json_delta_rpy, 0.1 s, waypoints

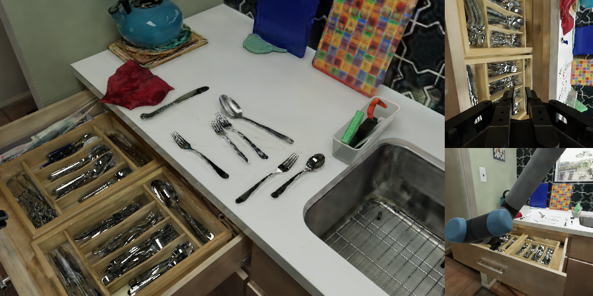R 490 240 34, 31 -80 -52, 14 -50 86, 15. Camera -130 -3 716, 66 -27 -70, -38 -92 0

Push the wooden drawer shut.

{"arm": {"position": {"x": -15.7, "y": 93.0, "z": -20.0}, "rotation": {"roll": 0.1, "pitch": 1.1, "yaw": -0.4}}}
